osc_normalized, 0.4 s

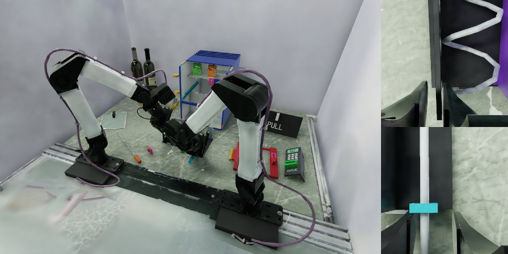R 199 -67 25, 80 -10 -59, -9 -99 4, 26. L 241 125 62, 56 -6 -83, -10 -99 1, 11. Camera -447 -266 627, 77 29 -58, 35 -94 0

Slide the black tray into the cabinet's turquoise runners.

[0.007, 0.001, -0.003, -0.001, 0.004, 0.001, 0.40, 0.006, 0.003, 0.002, 0.005, 0.002, 0.007, 0.75]
